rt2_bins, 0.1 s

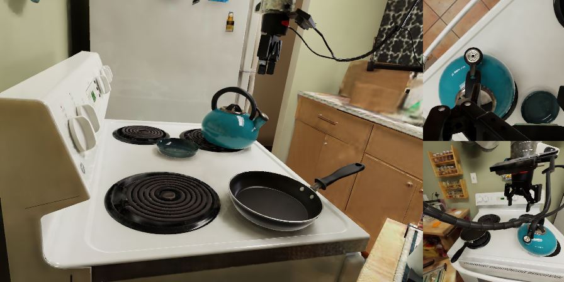R 546 40 301, -2 3 -100, -25 97 3, 87. Camera 111 807 370, 58 -74 -33, -75 -65 13

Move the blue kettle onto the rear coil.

0 133 126 128 128 127 129 0
